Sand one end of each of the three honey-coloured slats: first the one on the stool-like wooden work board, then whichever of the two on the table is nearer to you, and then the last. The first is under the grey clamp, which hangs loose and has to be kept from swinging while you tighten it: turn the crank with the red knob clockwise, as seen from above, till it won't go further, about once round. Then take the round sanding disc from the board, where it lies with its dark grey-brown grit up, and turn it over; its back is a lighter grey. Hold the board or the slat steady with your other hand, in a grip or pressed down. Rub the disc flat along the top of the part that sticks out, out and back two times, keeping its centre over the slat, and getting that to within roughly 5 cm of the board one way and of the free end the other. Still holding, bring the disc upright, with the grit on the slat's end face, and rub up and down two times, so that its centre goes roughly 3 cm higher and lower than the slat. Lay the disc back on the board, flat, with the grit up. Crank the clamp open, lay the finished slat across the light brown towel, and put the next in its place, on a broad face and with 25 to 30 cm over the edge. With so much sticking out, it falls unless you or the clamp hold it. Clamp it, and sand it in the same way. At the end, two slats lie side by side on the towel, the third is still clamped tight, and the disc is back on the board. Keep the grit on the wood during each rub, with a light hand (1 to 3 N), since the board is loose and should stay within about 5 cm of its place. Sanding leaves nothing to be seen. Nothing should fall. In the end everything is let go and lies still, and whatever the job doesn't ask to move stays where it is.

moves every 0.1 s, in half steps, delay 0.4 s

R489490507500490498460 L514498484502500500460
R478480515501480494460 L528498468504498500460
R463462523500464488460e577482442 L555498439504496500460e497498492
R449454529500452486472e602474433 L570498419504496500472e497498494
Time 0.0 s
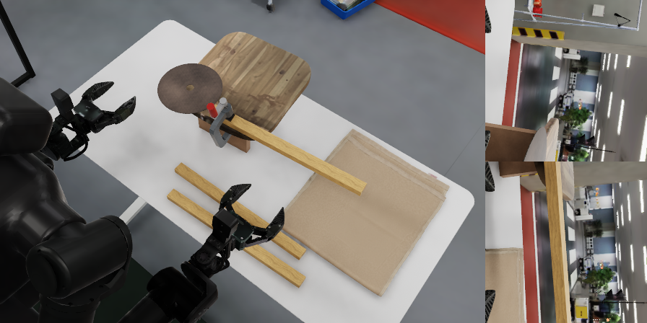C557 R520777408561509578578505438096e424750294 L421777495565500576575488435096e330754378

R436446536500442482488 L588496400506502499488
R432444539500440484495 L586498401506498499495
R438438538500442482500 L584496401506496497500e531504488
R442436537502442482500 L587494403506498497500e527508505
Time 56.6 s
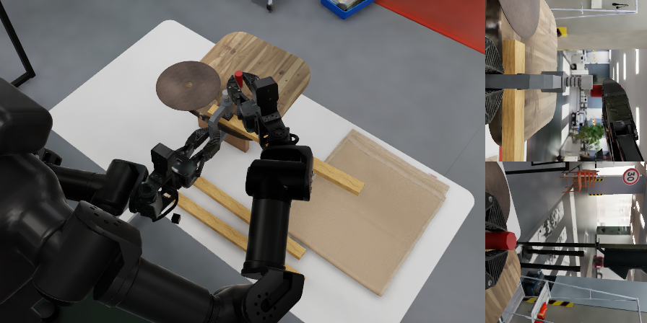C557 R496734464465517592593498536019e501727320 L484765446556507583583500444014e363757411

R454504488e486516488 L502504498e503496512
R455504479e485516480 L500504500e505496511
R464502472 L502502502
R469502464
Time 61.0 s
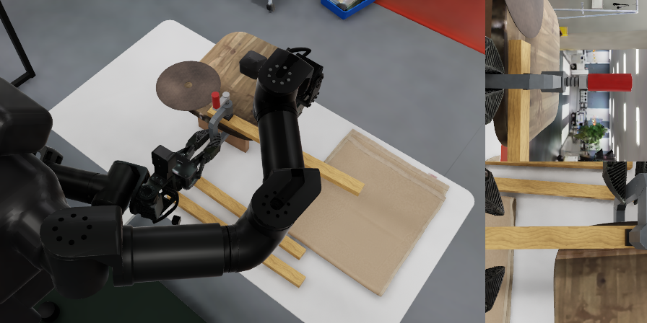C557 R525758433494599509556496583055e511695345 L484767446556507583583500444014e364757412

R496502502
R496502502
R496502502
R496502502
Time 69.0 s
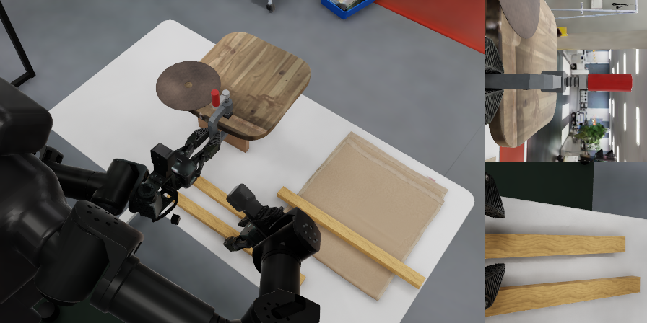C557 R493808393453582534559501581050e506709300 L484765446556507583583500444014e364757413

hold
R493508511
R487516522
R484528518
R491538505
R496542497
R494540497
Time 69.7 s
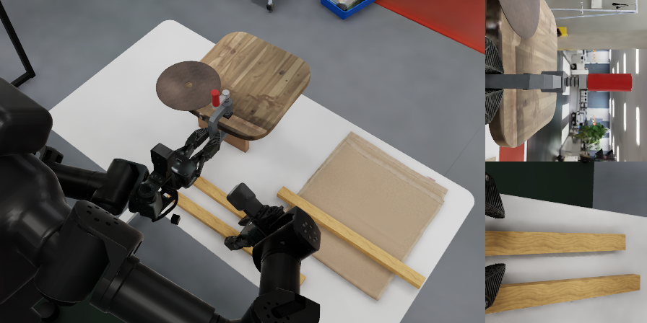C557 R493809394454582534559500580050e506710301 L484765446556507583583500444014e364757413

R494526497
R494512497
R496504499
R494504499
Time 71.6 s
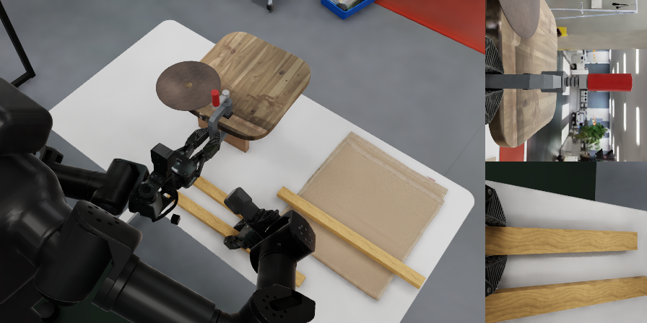C557 R492818396454582534559500581030e505715304 L484765446556507583583500444014e364757413

R559408474504500498490
R594430460
R609456450504498498490
R620468445
R625462448
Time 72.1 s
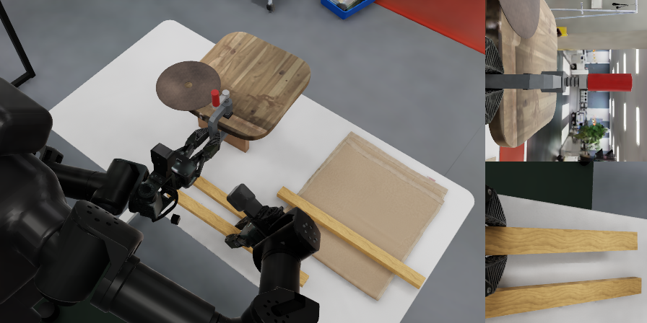C557 R493810394452582533559502581030e506711301 L484765446556507583583500444014e364757413

R618438473501504496490
R610418494503506496490
R586394530506508497490
R568388546502508498490
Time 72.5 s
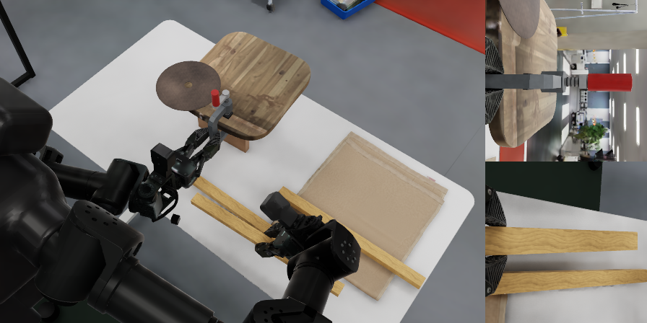C557 R515799382452581533557500582030e507703297 L484765446556507583583500444014e364757413

R558382561504508498490
R557382565506508497490e513498539
R548416591504506498490e515518571
R537448620506504499490
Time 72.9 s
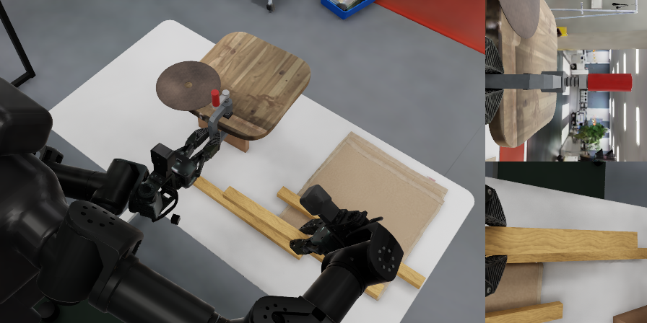C557 R534783381455582534560500580030e509701300 L484765446556507583583500444014e364757413

R507480620
R493494606504498500490
R477504573
R469504554500496500490
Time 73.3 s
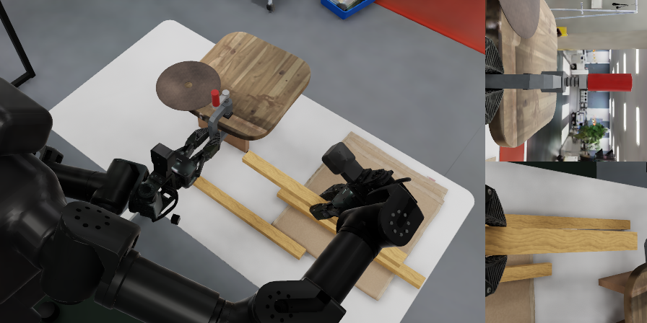C557 R543765395457583537564499577030e511702310 L484765446556507583583500444014e364757413

R485500524
R494496513
R502496502
R502496502
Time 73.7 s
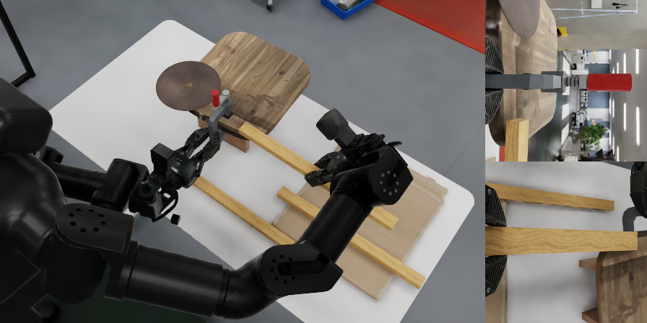C557 R541765414456582537563498578030e512705325 L484765446556507583583500444014e364757413

R502496502
R502496502
R502496502
hold
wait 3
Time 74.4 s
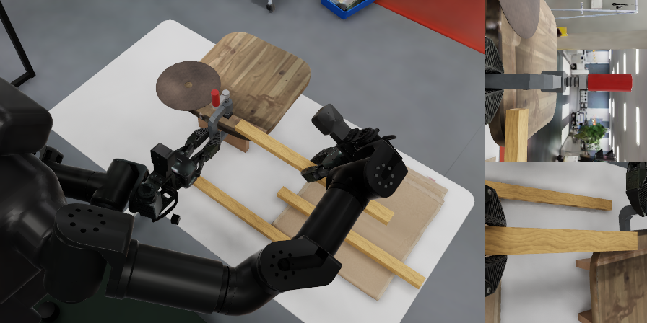C557 R539765416456582537562498579030e512705327 L484765446556507583583500444014e364757413

R493504509
R486510518500498502490
R468512532500494502490
R459510539
R451504544502494500490
R447500545502494500490
R447502545500494502490
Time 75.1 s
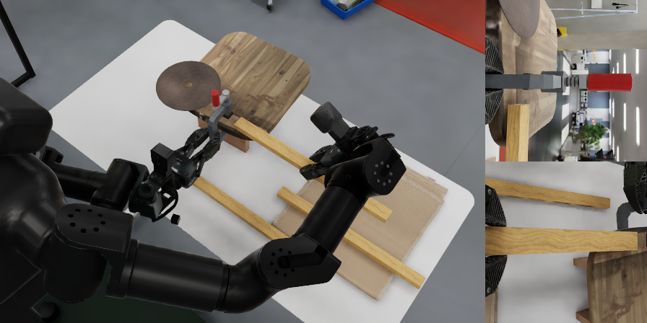C557 R538766419456582537562498579030e512706329 L484765446556507583583500444014e364757413

R445502545500494500490
R456504538 L500504500
R463504529500496500490 L500510500
R481506512 L500514500
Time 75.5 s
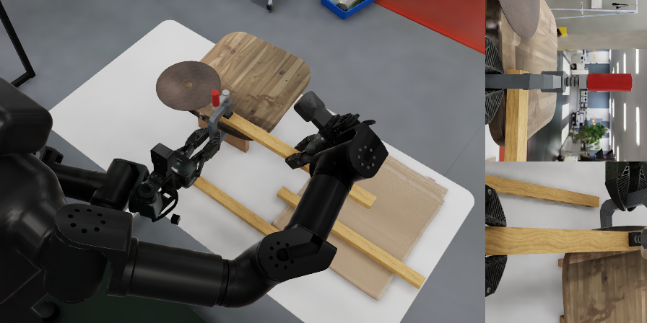C557 R529767427454581536560498580030e511707332 L484765446556507583583500444014e364757413

R491502505 L500514498
L500510498
L501506496
L501504496
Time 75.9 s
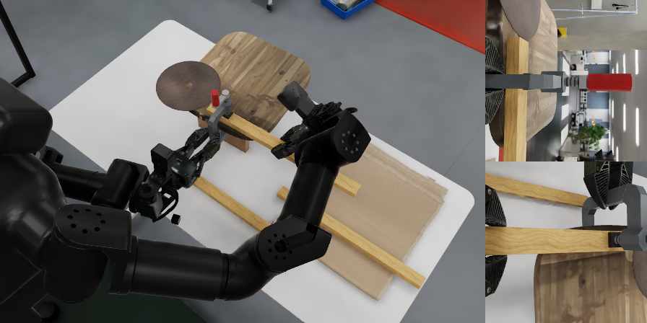C557 R521767434453581535558498582030e510708336 L484766446555506583583500445014e364757413

L500504498
L500504498
L500504498
hold
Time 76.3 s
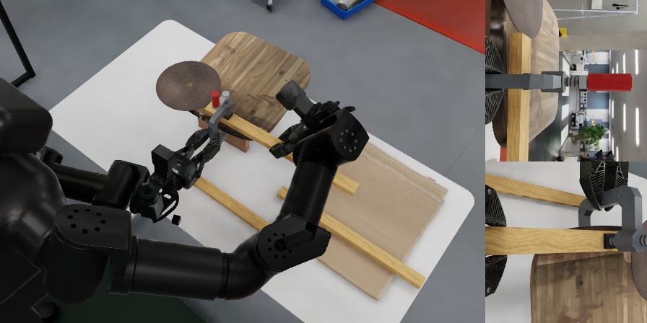C557 R521768434453581535557498582030e510708336 L484767446555506583583500445014e364757412

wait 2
R500498500500500500521
R500498500500500500521
R500496500500500500519
R502496500500500500509
R504476498
R507458493
R501422492507506505500
R491400491513512510500
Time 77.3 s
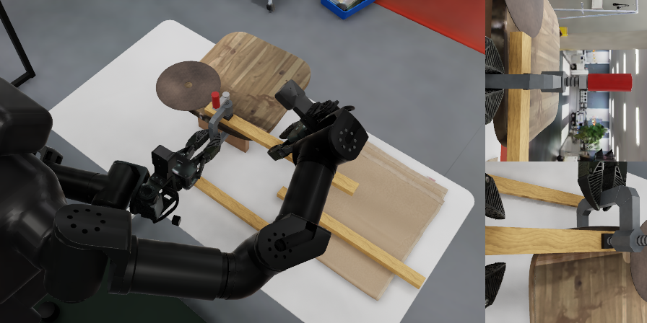C557 R520767434453581535557498582049e510708336 L484767446556506583583500444014e364757412

R461416495527524519500
R431444499538532528500
R416466488538534532500
R416468488538534533500
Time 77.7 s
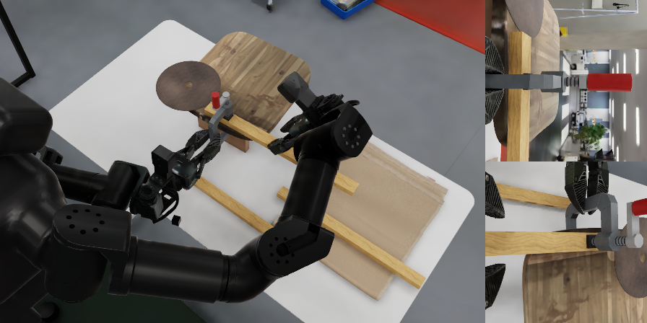C557 R520756433452579538560498580050e511706331 L484767446556506583583500444014e364757412

R416470488538534533500
R414474487538534533500
R416484506532528528500
R419500526523522523500e469552482
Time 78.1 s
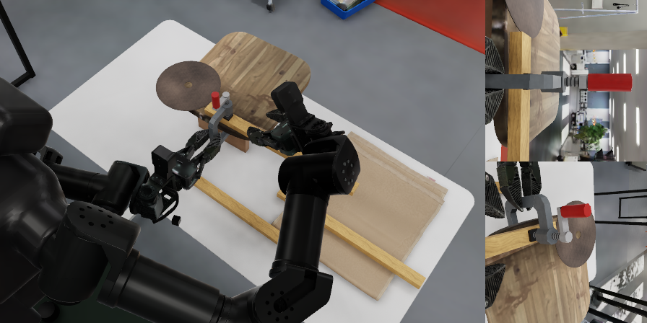C557 R509743435451557566576491564050e510707312 L484767446556507583583500444014e364757412

R437504546514510514500e476574521
R457508556505502507500
R477506557
R480506551
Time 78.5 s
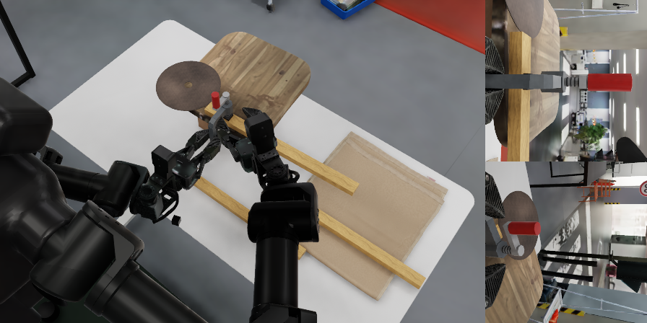C557 R492735437463522590592495538050e504708294 L484767446556507583583500444014e364757412

R489504528
R497502508
hold
hold
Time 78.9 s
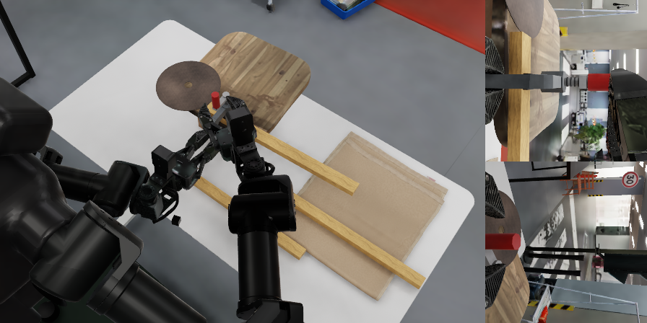C557 R484736447465516592593498536050e501720300 L484767446556507583583500444014e364757412

hold
hold
hold
hold
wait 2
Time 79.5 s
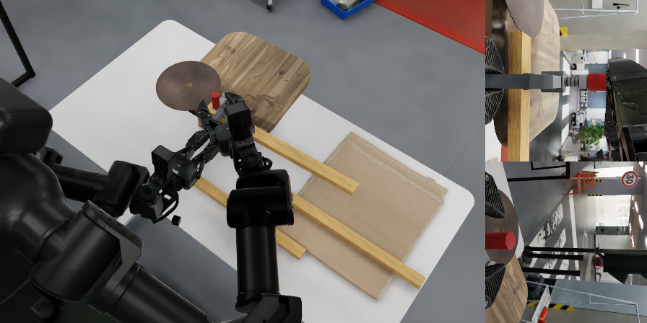C557 R483737449465516592593498536050e501722303 L484767446556507583583500444014e364757412

R500500500500500500460
R500500500500500500460
R500500500500500500460
R500500500500500500477
R500500500500500500483
R500500500500500500483
